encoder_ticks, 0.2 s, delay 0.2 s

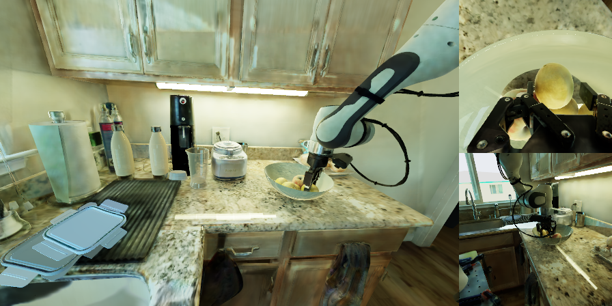R joints 19 25 -11 -125 12 152 -22, 555 68 61, 1 1 -100, -35 94 0, 68. Camera 181 625 396, 87 -38 -32, -39 -92 5
2261,2338,1922,623,2181,3778,1796,68

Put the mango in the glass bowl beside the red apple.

2288,2225,1888,591,2128,3695,1840,88
